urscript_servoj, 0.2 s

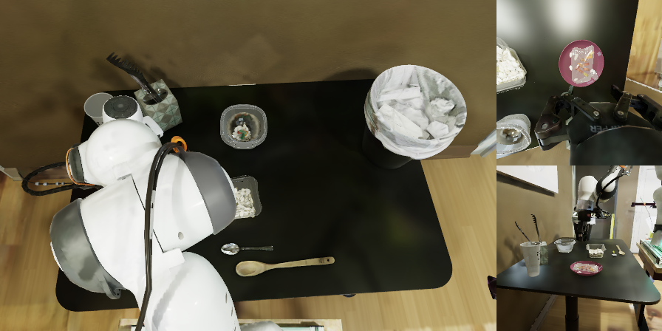R joints 18 21 10 -128 12 155 18, 497 287 165, 2 19 -98, 3 98 19, 88. Camera 33 -48 1137, 45 0 -89, 1 -100 0
servoj([0.3156, 0.3666, 0.1733, -2.2347, 0.2101, 2.7040, 0.3146])
rq_move(0)

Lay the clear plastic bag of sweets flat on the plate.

servoj([0.3316, 0.3835, 0.1550, -2.2134, 0.1819, 2.6771, 0.3494])
